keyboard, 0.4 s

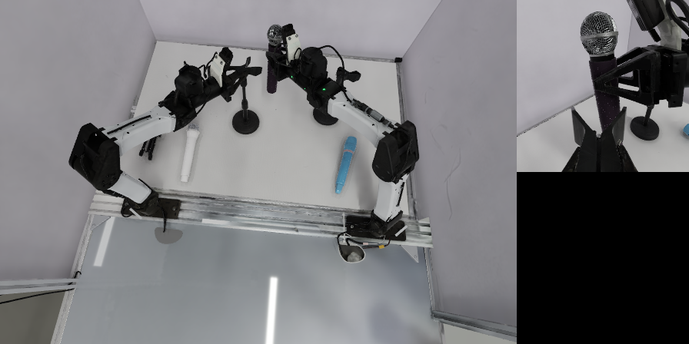R 59 680 662, -57 18 80, -82 -11 -56, 42. L -44 683 588, 78 9 62, 62 -1 -78, 26. Camera 986, 1 94 35, 100 -1 0

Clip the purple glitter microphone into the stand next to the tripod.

R> a5 f1 w1 x42 L> x26
